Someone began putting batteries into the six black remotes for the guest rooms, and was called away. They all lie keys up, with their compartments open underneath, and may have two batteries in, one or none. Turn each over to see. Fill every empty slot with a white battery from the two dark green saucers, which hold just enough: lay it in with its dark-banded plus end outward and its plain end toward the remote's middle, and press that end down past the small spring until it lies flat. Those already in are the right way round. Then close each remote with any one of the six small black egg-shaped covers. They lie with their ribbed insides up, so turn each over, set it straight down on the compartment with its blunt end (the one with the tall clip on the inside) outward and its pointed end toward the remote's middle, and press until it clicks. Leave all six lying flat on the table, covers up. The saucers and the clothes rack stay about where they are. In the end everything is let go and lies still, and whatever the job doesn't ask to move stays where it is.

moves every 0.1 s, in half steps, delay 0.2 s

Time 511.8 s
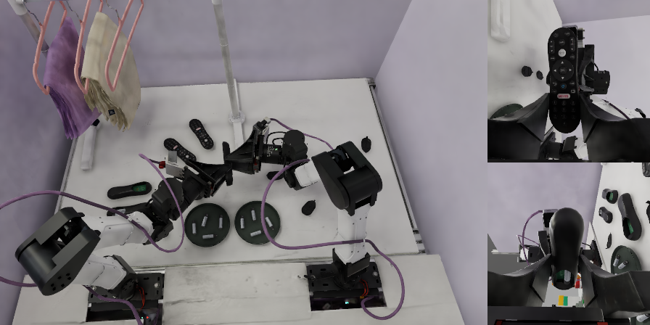C559 R484701370401499513499600501040 L485700363554513583519402503044

R501500498500500500487
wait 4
L500500500501500498522
L500500500501500498522
L500500500501500498520
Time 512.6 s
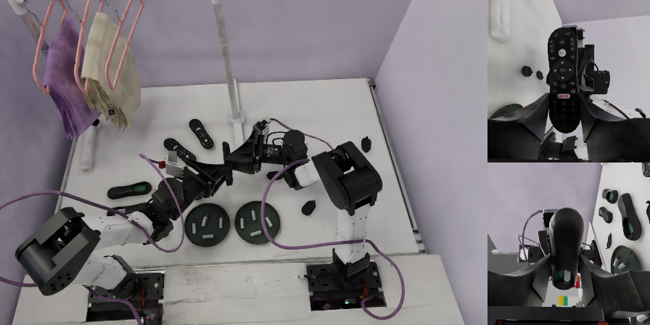C559 R484701370401499513499600501040 L485700363554513583519402503045

hold
L500504500
L500506500
L500508500
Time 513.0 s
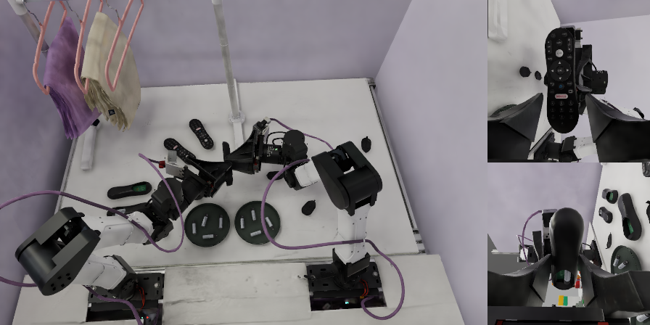C559 R484701370401499513499600501040 L485700363554512583519402502065

R513502499 L482510498
R526502500 L466512497496500502500
R566512493487518494490 L456548491482502517500
R604520487476536489490 L453582481469506530500
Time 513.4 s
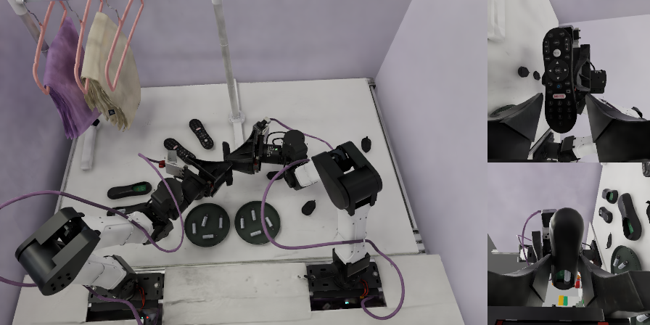C559 R484701369401499512499600501040 L485699363555511583518402501065

R618544495455556478490 L441630476447502552500
R604558515443568470490 L424672474428498570500
R597584508429570459490 L404672478419490581500
R606614488415570452490 L392652480416488586500
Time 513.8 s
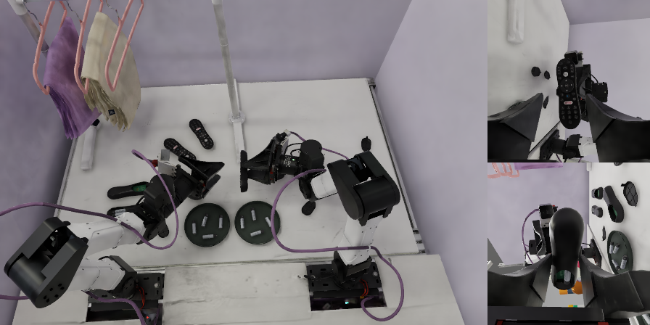C559 R498705366404508527504599486040 L478705363553524582527404511065

R618620457411568449490 L381624478413488586500
R624616437414564449490 L371614471406488589500
R626612420418560449490 L365598469399488589500
R628608409418558449490 L362580463393488588500
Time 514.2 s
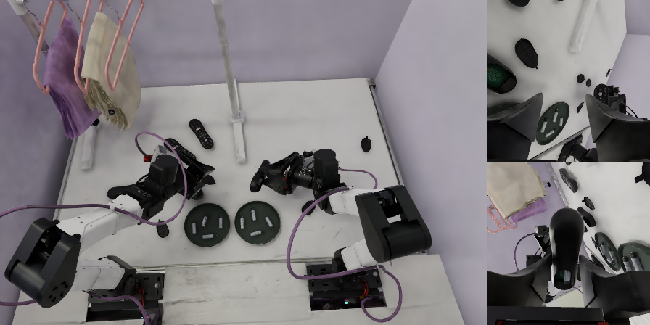C559 R512714364421536549512588454040 L466718367533563570553426541065

R636606397417556444490 L370552468393490581500
R641602389417556441490 L375530472395492573500
R651592388417558437490 L400520528416492555500
R657570394422558433490 L421516582438488541500
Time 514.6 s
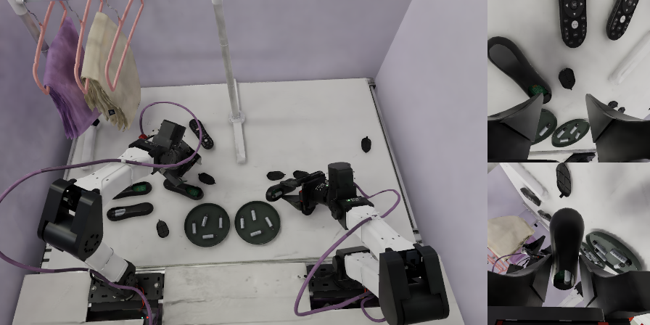C559 R529723354447566553512568428040 L453725376503592540567468567065

R669538419424558429490 L442518589461490527500
R678516439427558429490 L452522567475492520500
R686516452420556432490 L460520514480494516500
R685520453414554437490 L468512498484496514500
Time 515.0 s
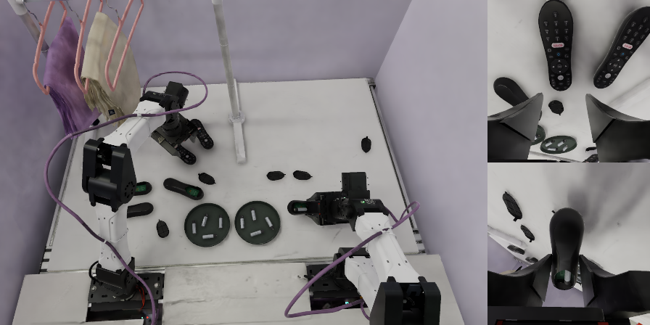C559 R551730344483591539502540408040 L446727398489597523565490576065

R650528457428542453490 L473510483484498514500
R613530461445530464490 L474514474482498512500
R570528469470516476490 L475516465481498511500
R547526483485510483490 L473516464481498511500
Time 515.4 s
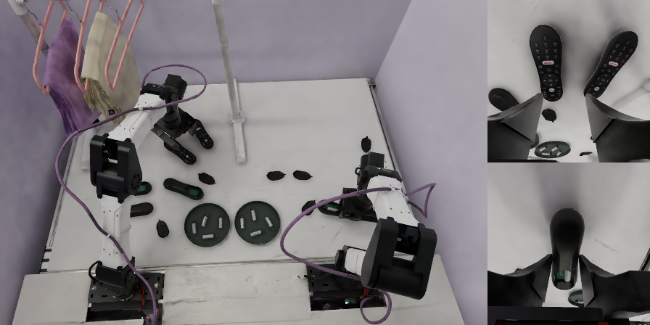C559 R575735342514599504482506402040 L444727404488597522563490577065

R533522493492508487490 L475516465482498512500
R528522494495508490490 L477514466482498512500
R522516488493506493490 L477514469483498511500
R521510483493508493490 L483510475487500508500
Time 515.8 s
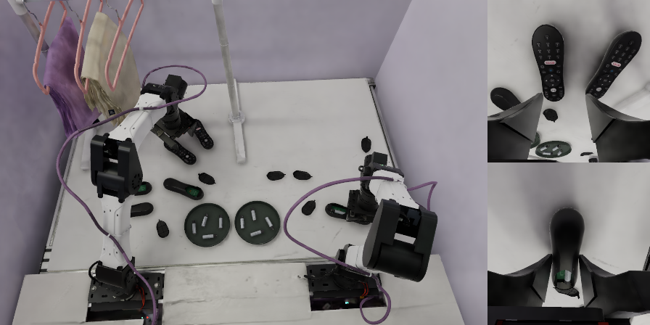C559 R581738342519598497478501402040 L444727403487597521564492577065

R517508478490506493490 L488504482492500505500
R514508475489506495490 L494498491
R512508474489506495490 L499498494
R511508472488506497490
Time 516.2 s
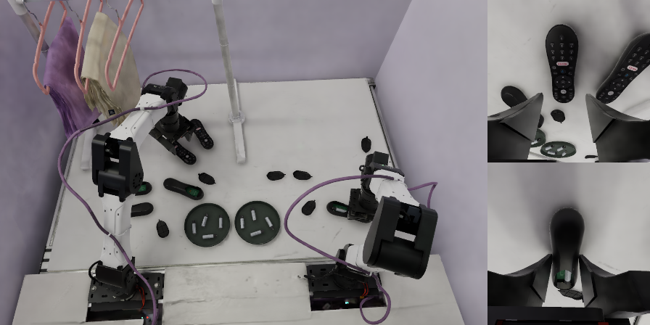C559 R582739344521598499477504403040 L442729400483597515563499577065

R511508472488506497490
R507506474488504497490
R503506478489502498490
R499504483493502500490
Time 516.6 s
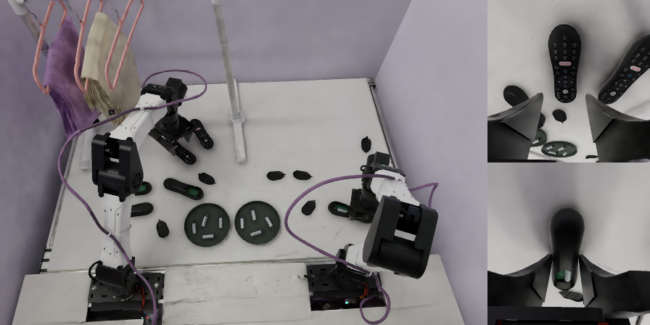C559 R584739343522597498476503403040 L441729399482597514563501577065

R496504483494502501490
R495504485494502501490
R495504485
R497504486494500501527 L503510509506500499500
R497504486494500501527 L505522518509500497500
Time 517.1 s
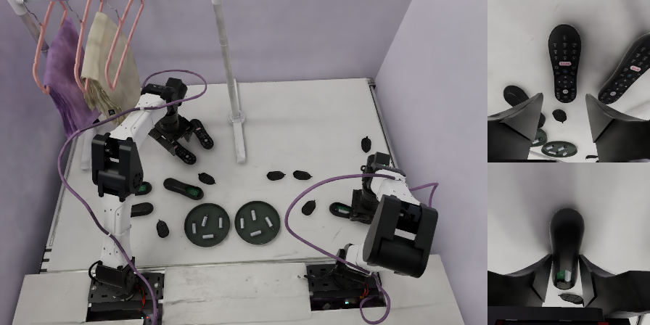C559 R584740343523597497476502403040 L441729399482597514563501577065

R496482488494500501523 L505538518509500497500
R501456506 L507546519509502497500
R502436508 L505542510506502499500
R506420520508500498500 L503540502501502498500
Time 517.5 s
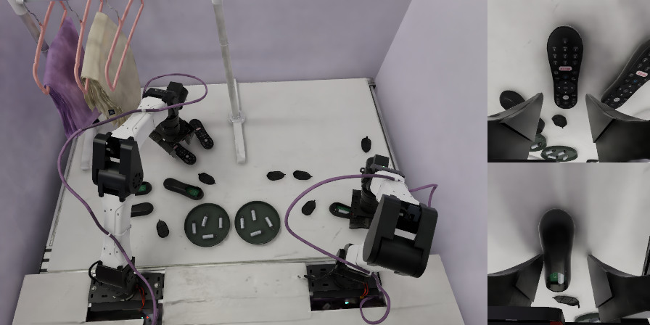C559 R583740339522597492475497403065 L441734399482597514563501577065

R508432529511500498500 L503526502
R507454526511500498500 L502520504
R506474520508500498500 L504512505
R506478523511500498500 L504510505
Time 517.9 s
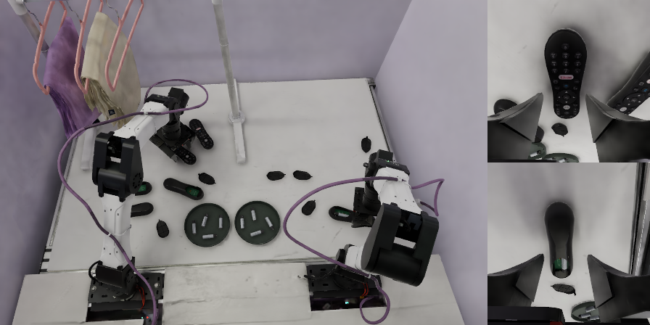C559 R583733338522597490475496403065 L441738398482597514564500577065

R508480529511500498500 L503510502
R508480532514500497500 L503510502
R508480529512500496500 L502510501
R506486523511500498500 L502510501
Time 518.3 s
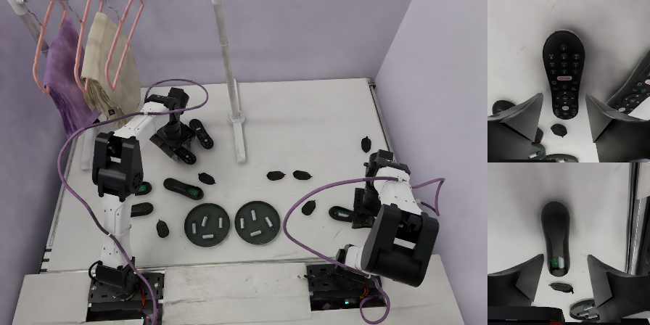C559 R583732337522597489475494403065 L441738399483597515564500577065

R504492517508500498500 L501510498
R501498510 L501508498
R500500507 L501506498
R500500507 L501504498
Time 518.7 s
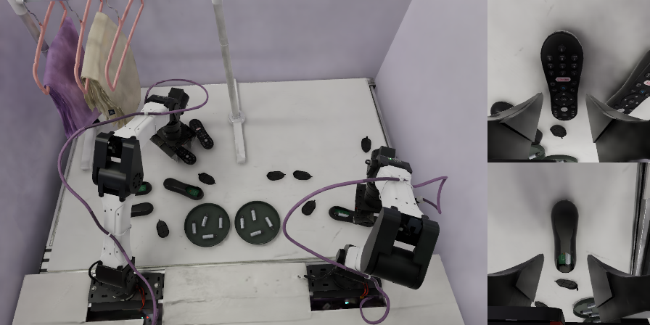C559 R584730340523597493475499403065 L441739399483597516564499577065

R499500504
R499500504
hold
hold
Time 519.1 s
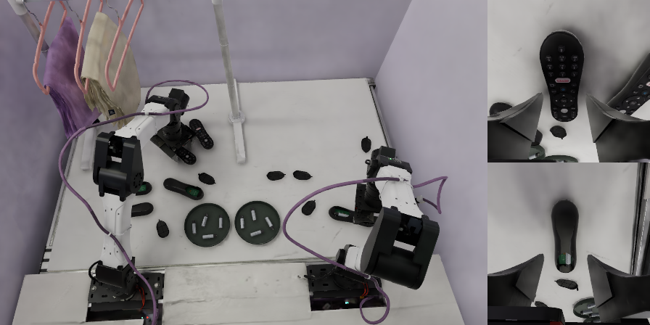C559 R584730340523597493475499403065 L441740399483597515564499577065

hold
hold
hold
R482494510508496505514 L500500500500500500460
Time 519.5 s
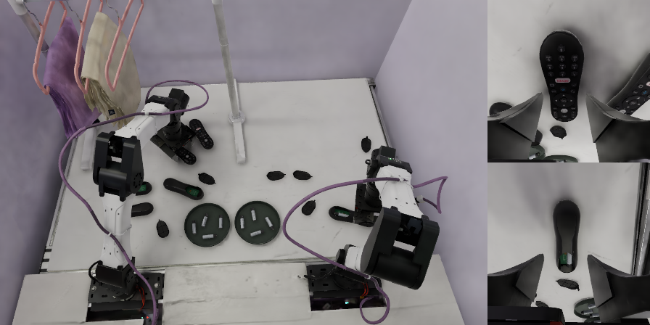C559 R584730340523597494475500403065 L441740399483597515564499577065

R465486518520492510514 L500500500500500500460
R435476534535484520510 L500500500500500500472
R411470542546478528500 L500500500500500500487
R388472551555472536500 L500500500500500500487
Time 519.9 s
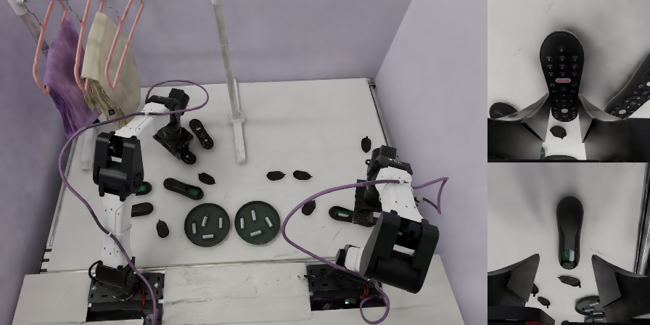C559 R582728342522598500476505403078 L441740399483597515564499577040

R376474555558470543500 L500500500500500500487
R375466571564466549500 L500486500
R377452590568464549500 L500472500
R381438595574458548500 L505446496503500495490
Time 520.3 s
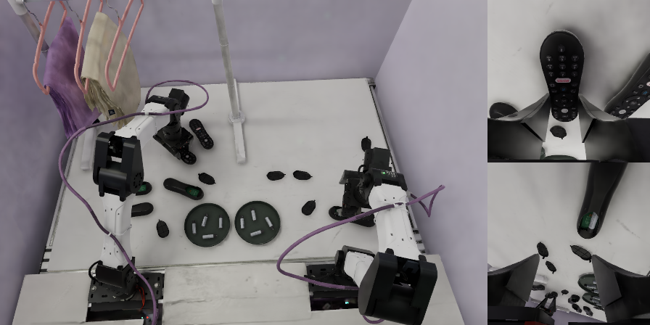C559 R568721350507595531487532406079 L441740399483597515564499577040

R380426596579452544500 L510422492508498491490
R383418584581448541500 L539408521528498471490
R386410574582444539500 L569392552550498452490
R389414557578442534500 L595366564571500427490
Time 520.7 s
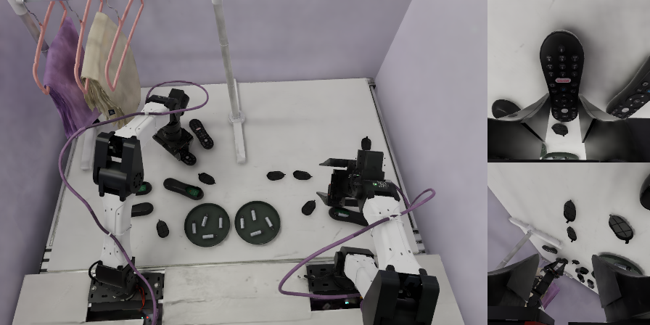C559 R553713362481578559494560420079 L442739398485598513564500576040

R393418543574442529500 L615348572585504412490
R400430526566442526500 L619332551589510403490
R406442513561444523500 L619314537592518398490
R413452501558444521500 L612308508590526398490
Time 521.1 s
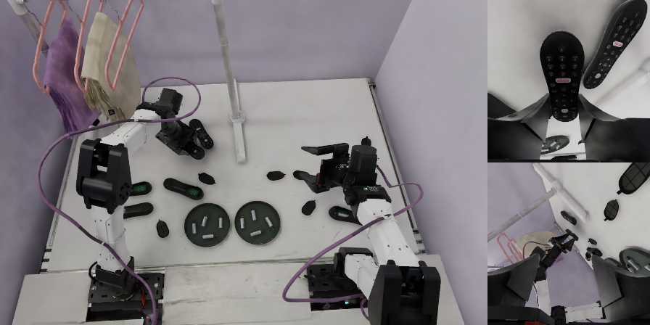C559 R539703371455550573500582443079 L452729399511593534560467572040

R416454490556444520500 L604304487589534400490
R419454481557442518500 L595310464587542406490
R422456473558440516500 L586314444585546412490
R422458466558438516500 L577326429584552421490
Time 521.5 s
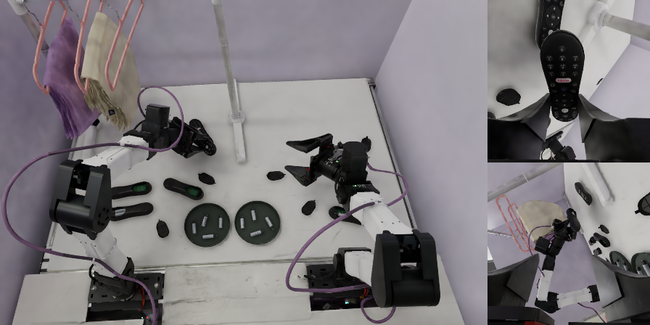C559 R528699374434530569502592461079 L465716395549567556542426552040

R422462459560434515500 L570332414583554427490
R418468461557430515500 L569360397577560436490
R416468464557426515500 L571390377569566442490
R404480483548432514500 L570428381554562454490
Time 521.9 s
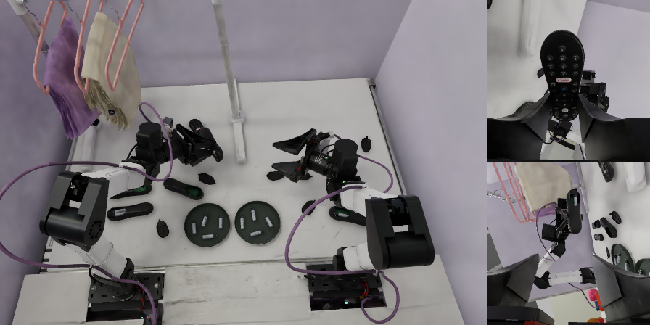C559 R517697372416513553503598480079 L474706384576531557520405525040

R396496495540438512500 L564468394537556465490
R402508493528450509500 L543484426522540476490
R416514490520462506500 L527482448517526485490
R433510485514476504500 L513468468517516489490
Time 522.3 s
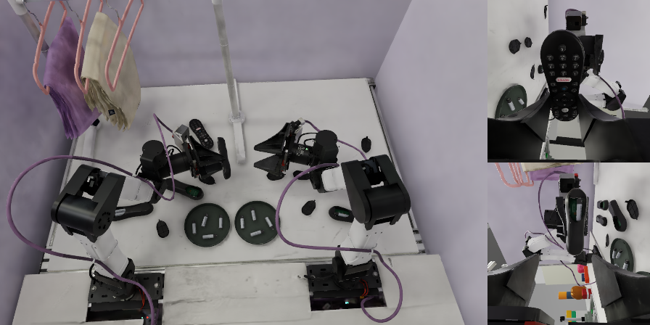C559 R503698373403502526500600495079 L484704369592508538506400507040

R442506486509486504500 L509464479517510489490
R444502487509492504500 L507466485513508492490
R442500491508496503500 L506470487513506492490
R450496496508498503500 L508474488512506493490
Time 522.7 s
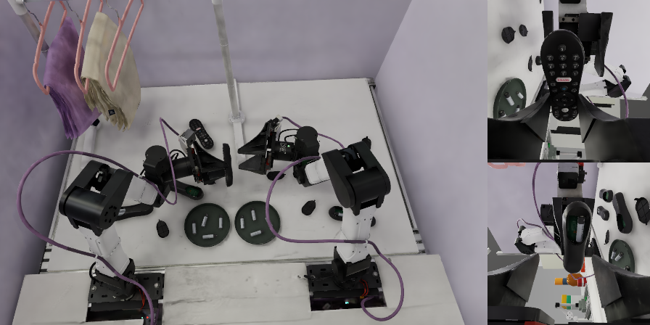C559 R492701372401500513500600498079 L485704366594504532503400504040

R459496497508500503500 L508474488512506493490
R476500501 L507476490509506494490
R484506502 L504482493507504497490
R490506501 L501488498
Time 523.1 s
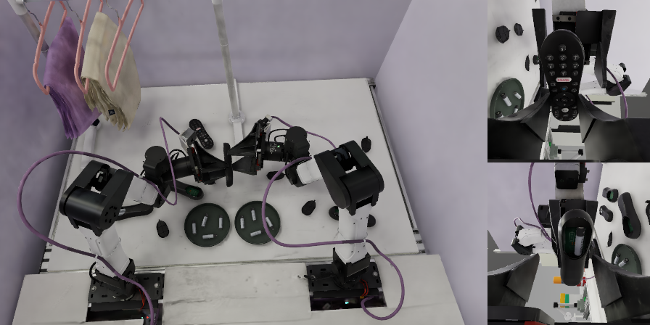C559 R485700371401499511499600500079 L486702365595502531501400502040

R491504499 L500492500
R491502499 L501492503
R492502497 L501492503
R492502497 L501492503
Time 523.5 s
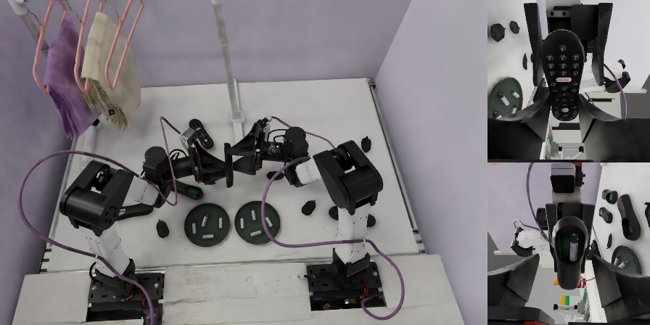C559 R485700371401499512499600500079 L486702364596500529500400501040

R495500497 L501492503
R497498498 L501492503
L501494503
L501496503
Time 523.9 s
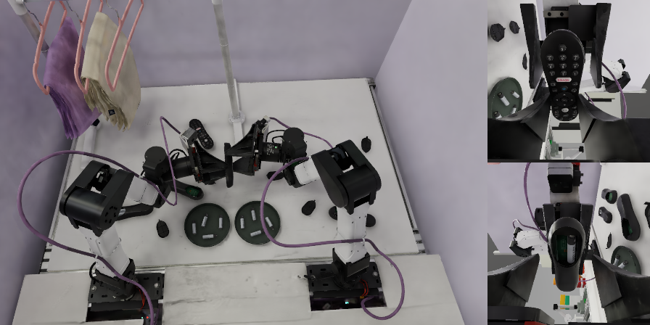C559 R484701371401499512499600500079 L486701364596500529500400500040

hold
hold
hold
hold
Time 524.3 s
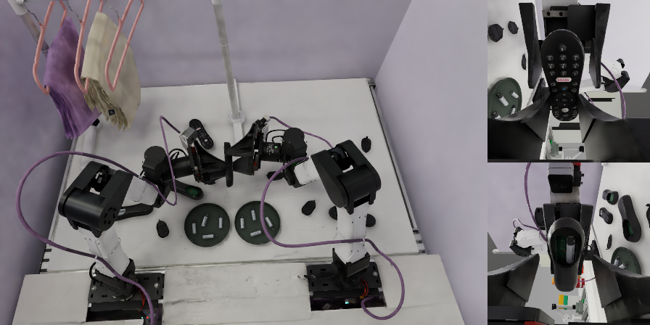C559 R484700371401498512498600501079 L486701364596500529500400500040

hold
hold
hold
R500500500498500499460
R500500500497500501460
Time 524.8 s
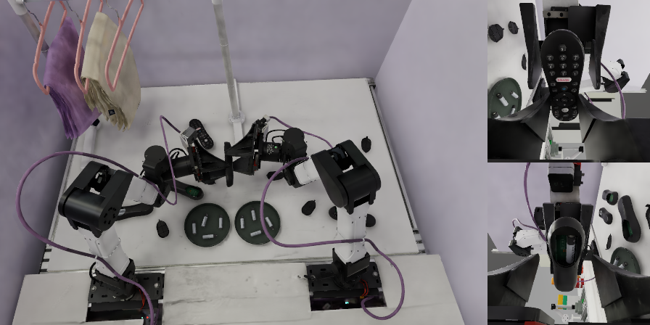C559 R484701371401498512498600502079 L486701364596500529500400500040

R500500500497500501460
R500500500497500501484
R500500500497500501486
R500500500497500501486
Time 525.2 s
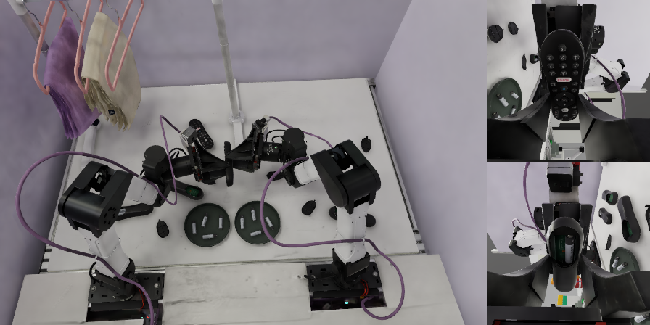C559 R484701371401498512498600502041 L486700364596500529500400500040

R500500500497500501486
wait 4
L500500500501500498527
L500500500501500498527
L500500500501500498523
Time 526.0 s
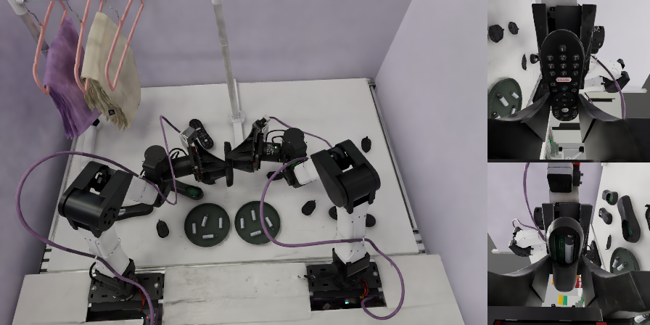C559 R484701371401498512498600502041 L486701364596500530500400500041

hold
hold
L500504500
L500506500
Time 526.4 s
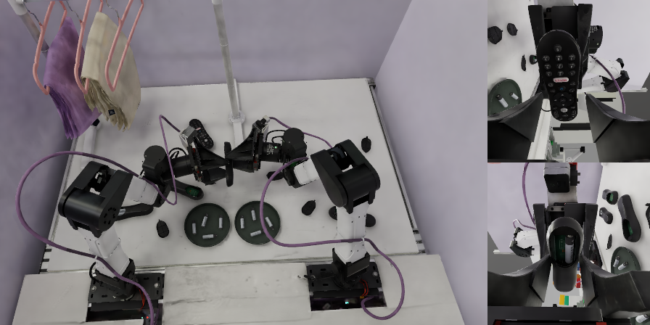C559 R484701371401498512498600500041 L486700364595499530500400498066

R514498500 L484508499
R528500501 L471508498
R567512500488518492490 L455524511487490508500
R604524498477534488490 L443540522480482516500
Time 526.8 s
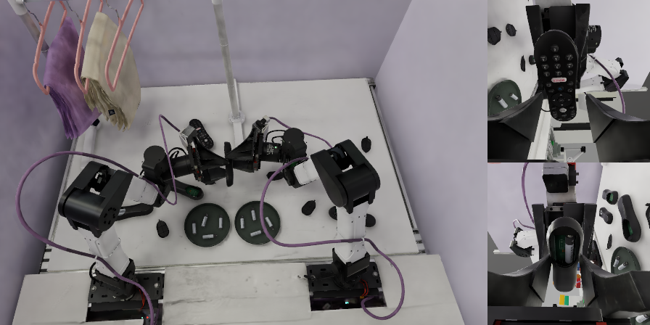C559 R484701371401498512498600500041 L486699364596498529499400497066

R621556505453552474490 L437584542465460535500
R613576516437564464490 L435618560453444551500
R608600503425566454490 L427646565445432569500
R616626482415566447490 L415666562441428583500
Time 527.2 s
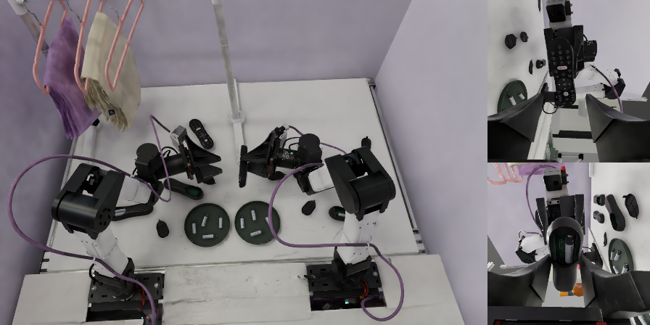C559 R497704371404507528503599487041 L479703369592507539505400504066

R634634456410564444490 L398660551445434600500
R643632438411562442490 L385642545449442612500
R649626421412560438490 L376618529452454626500
R653624404411558435490 L368600512450464632500
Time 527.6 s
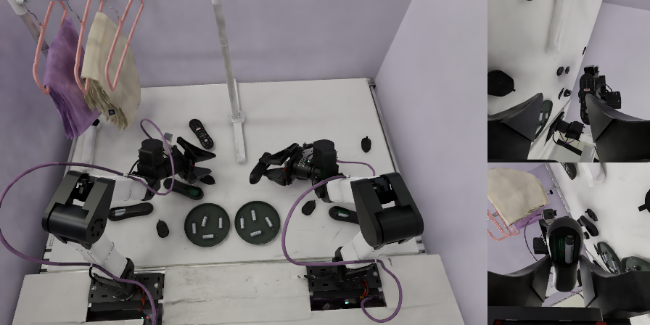C559 R513715372422538550512587453041 L469721381565546560532411533066

R661616395410556430490 L366578504448476638500
R671606391409556427490 L363570497445486640500
R677578400411554423490 L379554500443496635500
R678550413417552422490 L390530500443502628500
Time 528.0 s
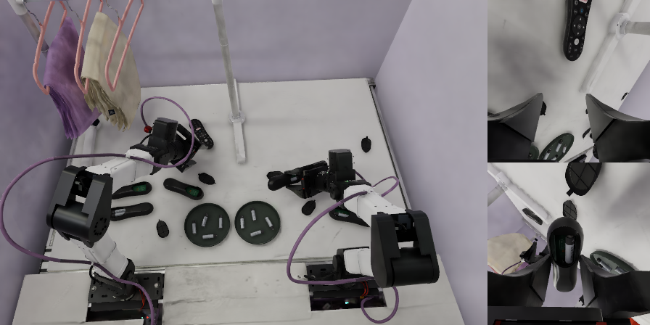C559 R534727365455574551513562422041 L458727393520577560564443552066

R678528432418546425490 L447508544462506602500
R677522443415542428490 L497492586480510578500
R651530462426534445490 L516496577492508549500
R622534474440526461490 L517502551495506533500
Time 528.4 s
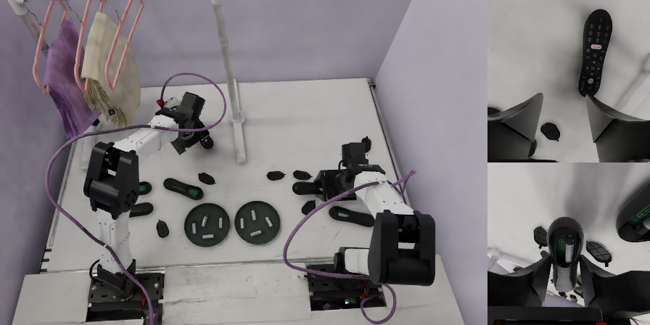C559 R559732361496596529504529404041 L453728406479584550581486557066

R580540476459518476490 L495510508490502522500
R552540482473512487490 L487506501491500518500
R536532485484510492490 L481510492492500516500
R529522495489508495490 L478516483490500515500
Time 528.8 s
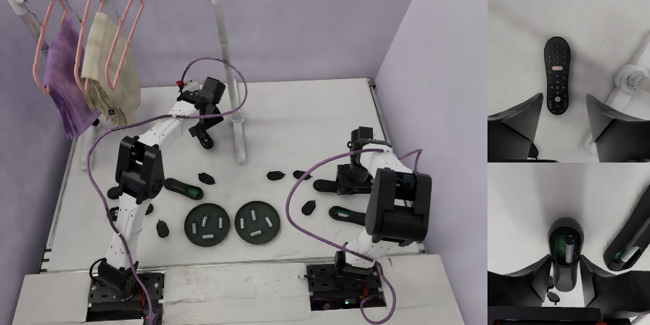C559 R576737364517598505494507400041 L461726419473579555584492553066

R526512500493508496490 L476520478487500516500
R523504501495506497490 L476520478489500514500
R520504491494506498490 L476520478489500514500
R518504488494506498490 L476520478489500514500
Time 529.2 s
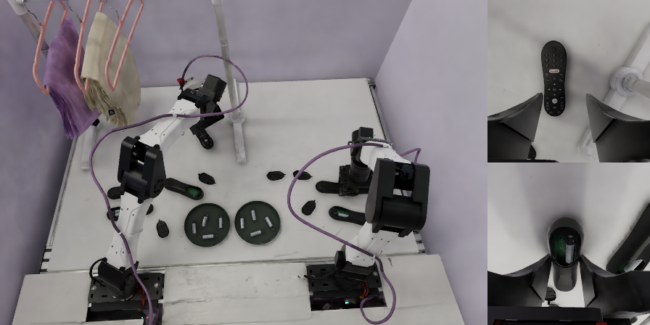C559 R578741365519598502492504400041 L461725421473579556584491553066

R514504485491506499490 L478520479489500514500
R511504483491504499490 L483520482489500510500
R512504482491504499490 L490518486491500506500
R511504479491504499490 L494514491495500504500
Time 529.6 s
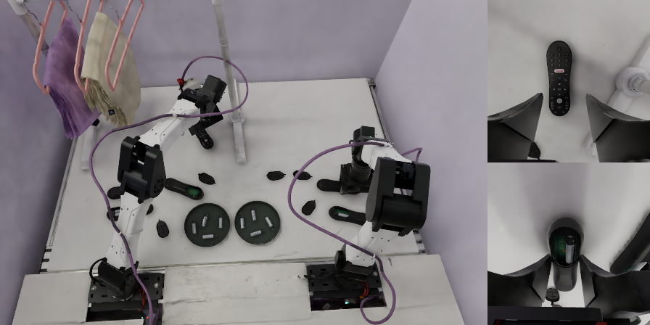C559 R579741366519598503491505401041 L459726419470579554585496553066

R509504479491504499490 L498506496
R506504480491502499490
R502504482491500499490 L502496504
R501502484493500500490 L502496504
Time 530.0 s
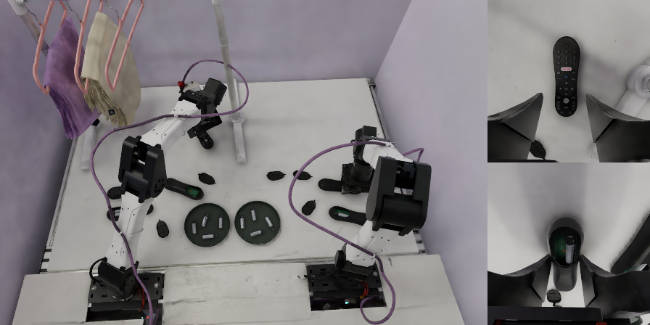C559 R581741366520598503489505401041 L458728417468580551585501553066

R501502484493500500490 L502496504
R500502486493500500490 L502496504
R500502488 L502496504
R498502492 L502496504
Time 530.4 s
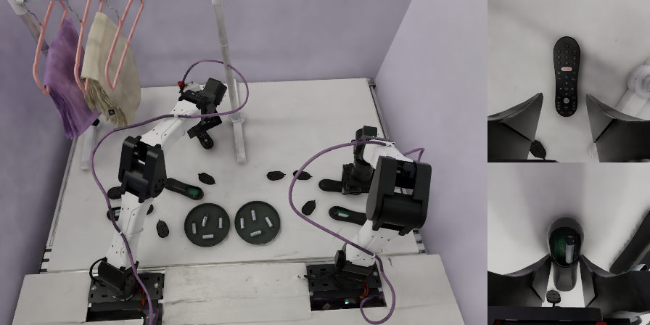C559 R581741366520598502489504401041 L458728417468580551585501553066

R499502494 L502496504
R499502494 L502496504
L502496504
L502496504
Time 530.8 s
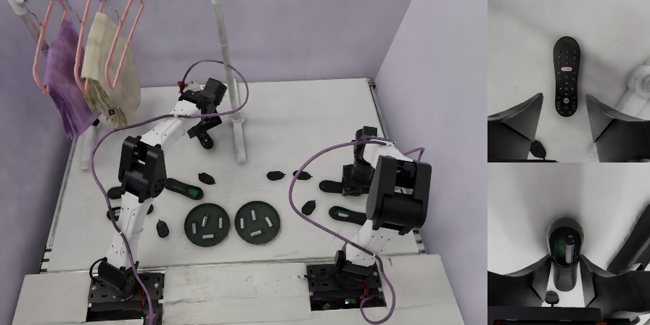C559 R581741365520598500489502401041 L458728417468580551585501553066

L502496504
L502496504
L502496504
L502496504
L503496502
L502496501
L502496501
hold
R498502499500500500526 L506508509505500496500
R498502499500500500526 L509516515508500495500
R498482499500500500522 L510538511508502495500
R498460503 L507554504
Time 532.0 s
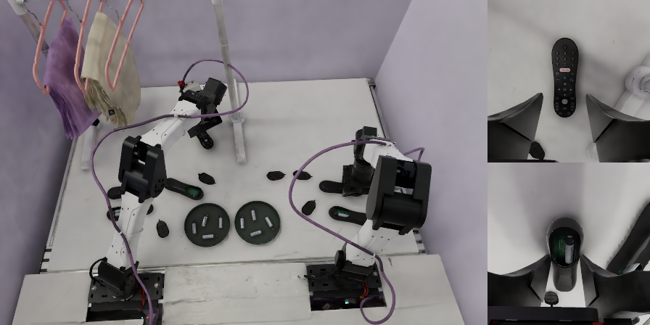C559 R581741364520598499489502401043 L458728418468579552585500553066

R498440506 L501560491497502501500
R500422512507500500500 L499550487494502501500
R502428523513500499500 L499534490
R502444523514500500500 L498528489
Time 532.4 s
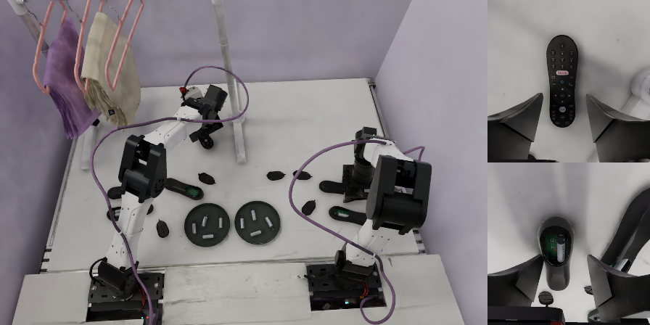C559 R581739361519598494489496401065 L459735419469579553585498553066

R500464519512500500500 L498522492
R501474520512500500500 L498520492
R503474525513500499500 L498520492
R503474528514500500500 L498520489494502501500
